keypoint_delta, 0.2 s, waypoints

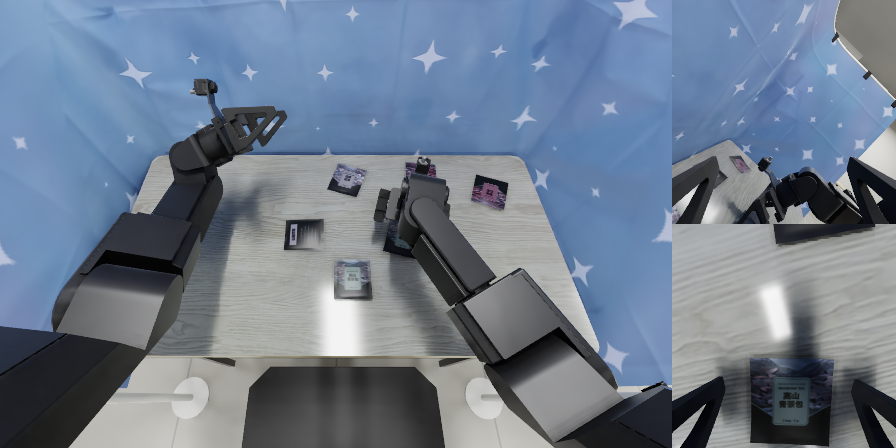R 159 570 340, 7 96 27, 97 0 -25, 98. L -106 358 427, 91 -31 29, 0 -68 -73, 99. Base. Camera 610, 0 87 50, 100 0 0

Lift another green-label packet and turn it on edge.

R501503497495502500503502497 L500500500500497497500503503 B500500500
